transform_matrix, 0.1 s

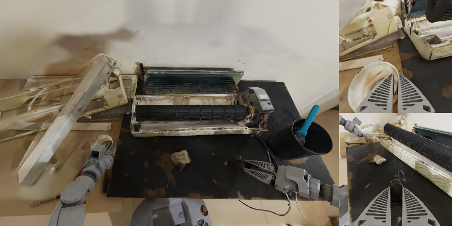R 336 -411 95, 57 56 -60, 71 -71 1, 29. L 612 241 21, 73 -18 -66, -34 -93 -12, 10. Base. Camera 325 8 798, 47 -14 -87, -23 -97 4
right matrix: 0.417 0.708 0.570 0.336 0.429 -0.706 0.564 -0.411 0.802 0.009 -0.598 0.095; gripper: 0.029
left matrix: 0.598 -0.340 0.725 0.612 -0.312 -0.933 -0.181 0.241 0.738 -0.118 -0.664 0.021; gripper: 0.010
base: 0.000 0.000 0.000

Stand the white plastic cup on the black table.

right matrix: 0.417 0.707 0.571 0.336 0.427 -0.707 0.563 -0.411 0.802 0.009 -0.597 0.096; gripper: 0.025
left matrix: 0.599 -0.341 0.724 0.612 -0.311 -0.933 -0.182 0.241 0.738 -0.116 -0.665 0.031; gripper: 0.001
